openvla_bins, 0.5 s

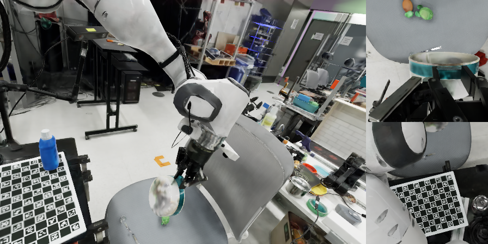R -8 190 572, -42 81 42, 41 58 -71, 36. Camera 657, 22 -85 -49

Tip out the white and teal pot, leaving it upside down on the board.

82 73 100 107 100 156 0
